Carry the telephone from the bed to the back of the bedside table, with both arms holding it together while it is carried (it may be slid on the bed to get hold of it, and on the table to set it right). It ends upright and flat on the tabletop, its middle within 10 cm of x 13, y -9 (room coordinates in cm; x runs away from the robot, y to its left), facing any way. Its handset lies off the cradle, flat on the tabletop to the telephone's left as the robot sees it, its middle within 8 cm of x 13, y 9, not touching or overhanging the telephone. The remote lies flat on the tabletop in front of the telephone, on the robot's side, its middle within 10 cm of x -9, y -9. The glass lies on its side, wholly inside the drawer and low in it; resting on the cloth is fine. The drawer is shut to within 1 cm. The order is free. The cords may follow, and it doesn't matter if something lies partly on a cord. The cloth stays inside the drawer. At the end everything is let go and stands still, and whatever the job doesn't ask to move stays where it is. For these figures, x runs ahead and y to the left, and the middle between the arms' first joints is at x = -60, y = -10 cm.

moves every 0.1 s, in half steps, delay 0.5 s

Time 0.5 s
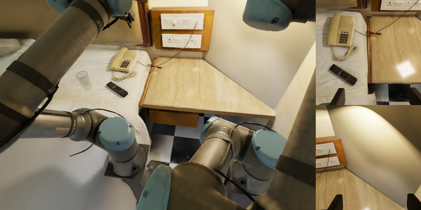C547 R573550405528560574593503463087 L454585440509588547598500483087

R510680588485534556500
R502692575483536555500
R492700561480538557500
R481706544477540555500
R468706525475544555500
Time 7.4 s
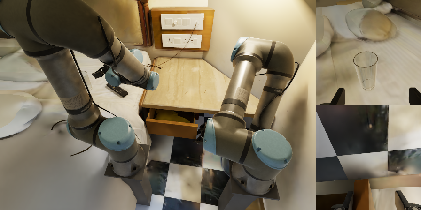C547 R535752408444582514472497404060 L401655462420546538545505589087

R489490435470496507500 L463538510
R492492451477498505500 L485516506
R492492455479498505500 L493508502
R493494464484498505500
R493494466484498503500
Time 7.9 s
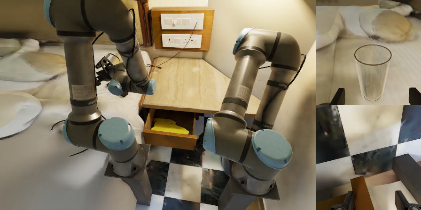C547 R532749389440579488477469408060 L385672468414541530533500594087

R496498482493500502500
R499498491
hold
hold
hold
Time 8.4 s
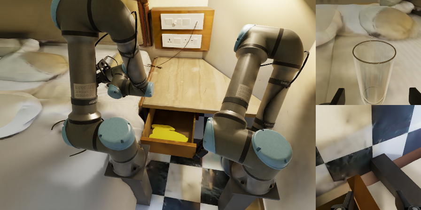C547 R530747378437573473481452414060 L382675469414541530533500594087

L491502501
L482506502
L465514509
L455520514
L448524516
L448524516
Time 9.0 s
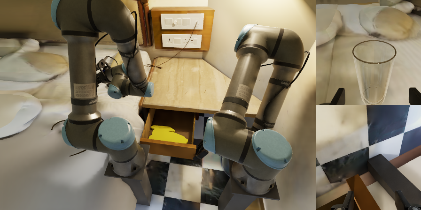C547 R530747376437572472481450415060 L382675469414541530533500594087

L457520513
L469516510
L485508506
L493504502
hold
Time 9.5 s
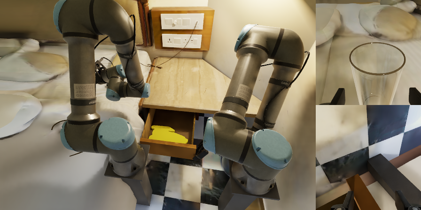C547 R530747376437572472481450415060 L373679471414541530533500594087

hold
hold
hold
L500500500500500500460
L500500500500500500460
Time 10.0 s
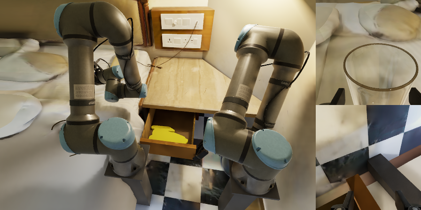C547 R530747376437572472481450415060 L368682473414541530533500594087

L500500500500500500460
L500500500500500500460
L500500500500500500460
L500500500500500500460
L500500500500500500460
hold
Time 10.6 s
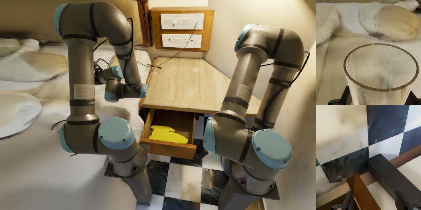C547 R530747376437572472481450415060 L368682473414541530533500595066

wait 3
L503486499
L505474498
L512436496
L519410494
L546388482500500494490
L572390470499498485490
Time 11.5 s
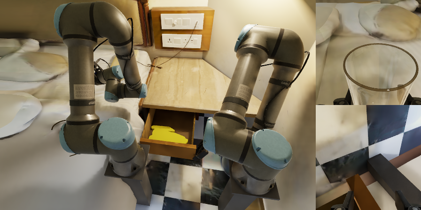C547 R530747376437572472481450415060 L368682473414541530533500595061

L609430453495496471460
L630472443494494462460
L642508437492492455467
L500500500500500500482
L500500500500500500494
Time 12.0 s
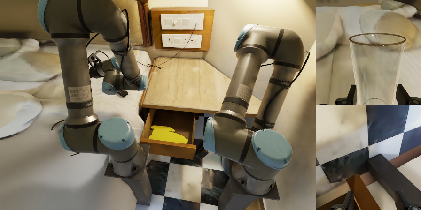C547 R530747376437572472481450415060 L373665470415543529532501595051

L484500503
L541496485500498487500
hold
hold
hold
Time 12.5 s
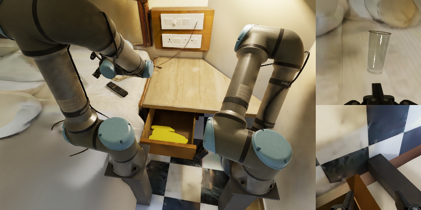C547 R530747376437572472481450415060 L392660462424560525530498596000

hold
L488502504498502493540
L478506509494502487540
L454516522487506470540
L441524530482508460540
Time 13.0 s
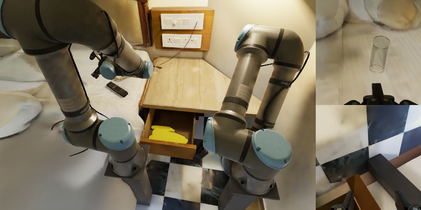C547 R530747376437572472481450415060 L393660462425561524529498596000

L423528539478512448540
L419530540477512445540
L412532541473512442537
L412532540473512442524
L414532542473512442512
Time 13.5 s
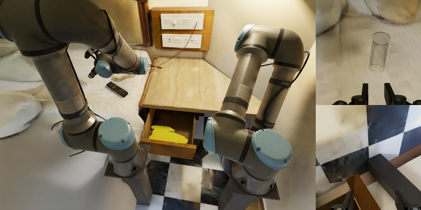C547 R530747376437572472481450415060 L388662464433571523531499595032

L414532540476512441500
L429542533481510451500
L445548525484508461500
L470560513490504480500
L482564509493502489500
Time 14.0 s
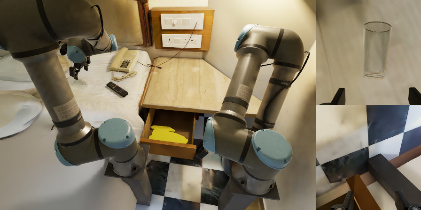C547 R530747376437572472481450415060 L369668473473596510541502591087

L497570501
L499570502
L500556500
L500546500
L500524500
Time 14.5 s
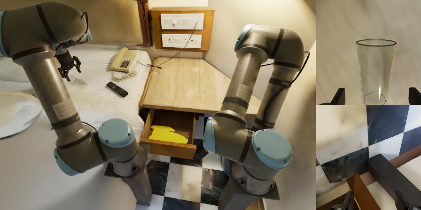C547 R530747376437572472481450415060 L355679479504600498547500589087

L500512500
hold
hold
L501502498500500500460
L501502498500500500460
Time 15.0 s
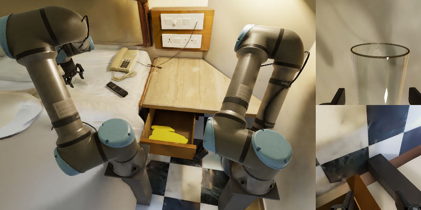C547 R530747376437572472481450415060 L355691480504600497547500588087

L500500500500500500460
L499498502500500500460
L499498502500500500460
L500500500500500500460
L500500500500500500460
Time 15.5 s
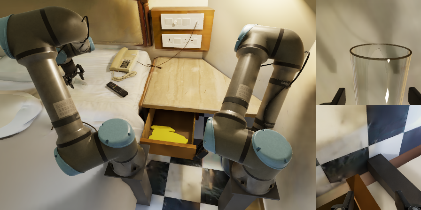C547 R530747376437572472481450415060 L355692480505600497547500588078

hold
hold
hold
hold
L500486500
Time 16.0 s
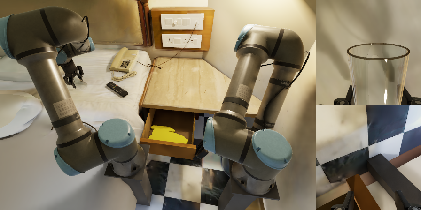C547 R530747376437572472481450415060 L355692480505600497547500588060

L500472500
L502432501
L504402499
L547398480502498501490
L590418461502494501490
L630456443502492501490
L635480439500490500490
L643498435500490500490
L643498435500490500490
L643498435502490501490
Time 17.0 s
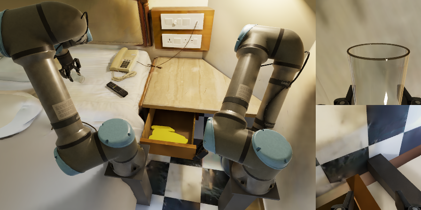C547 R530747376437572472481450415060 L360676477505600497546500589060

L641498434502490501490
L641498434502490501490
L643498435500490500490
L643498435501490498490
L643500435501490498490
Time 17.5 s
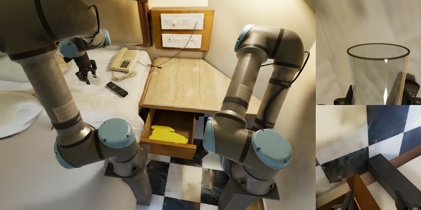C547 R530747376437572472481450415060 L391673462505600497539501592060

L641500434500490500490
L643500435500490500490
L641500434500490500490
L644500433502490501490
L642500433500490500490
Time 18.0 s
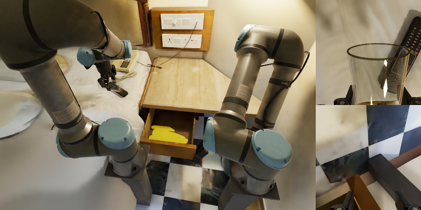C547 R530747376437572472481450415060 L420673449505600498532500595060

L642500433500492500490
L639516436500492500490
L637532435502492501490
L614572444500492500490
L595602450500494500490
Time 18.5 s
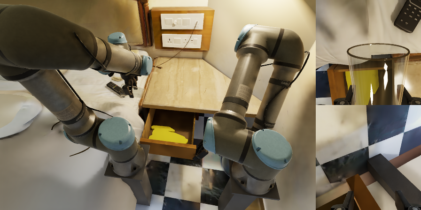C547 R530747376437572472481450415060 L456673432505600499523500597061

L558634467
L536646476
L511654487
L506656489
L503640492
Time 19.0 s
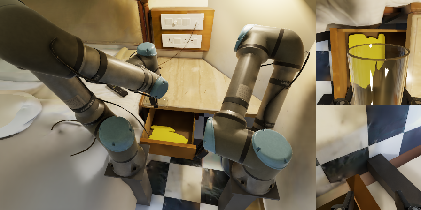C547 R530747376437572472481450415060 L484678419505600500517499599061

L503624492
L504584495
L501558496
L503522499
L503510499
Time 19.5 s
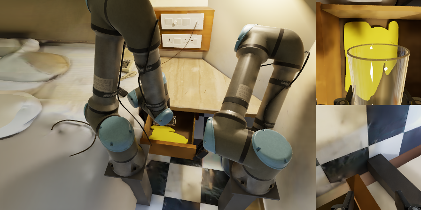C547 R530747376437572472481450415060 L493715414505600499516500599061

hold
hold
hold
L500510500
L500520500
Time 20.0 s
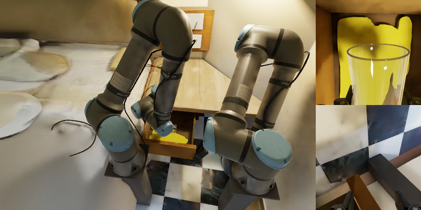C547 R530747376437572472481450415060 L493731413505600499516500599061

L499542497
L499556496
L499554496
L499540497
L500526500
L500522500
L500516500
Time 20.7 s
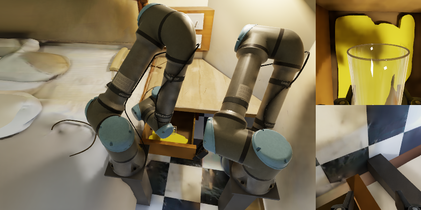C547 R530747376437572472481450415060 L493736413505600499516500599061

L500516500
L500510500
L500504500
hold
hold
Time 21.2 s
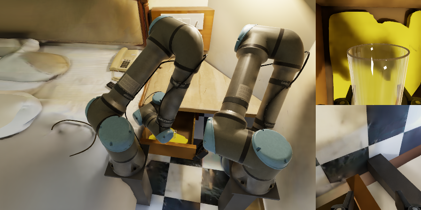C547 R530747376437572472481450415060 L493744412505600499516500599061

L500500500500498500517
L500500500500498500517
L500500500500498500517
L498500499500500500513
hold
